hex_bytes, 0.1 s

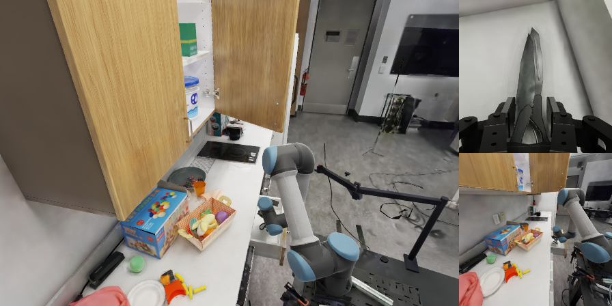R 251 1093 1075, 22 87 45, 90 0 -44, 30. Camera 1168, 0 49 87, 100 0 0

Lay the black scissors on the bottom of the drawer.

7CB80284E800800800FFE
